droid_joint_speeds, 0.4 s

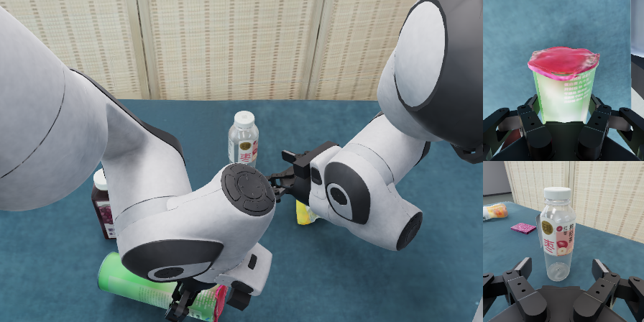R joints -6 25 7 -137 137 126 146, 582 -132 93, 74 58 -34, 61 -79 -1, 85. L joints 1 5 -40 -152 38 144 -8, 313 31 75, 11 29 -95, -94 33 -1, 66. Camera -39 -33 765, 68 -5 -73, -4 -100 3

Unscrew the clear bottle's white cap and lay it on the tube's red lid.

[0.00, 0.00, 0.00, 0.00, 0.00, 0.00, 0.00, 0.00, 0.00, 0.01, 0.00, 0.00, 0.02, 0.00, -0.02, 0.70]
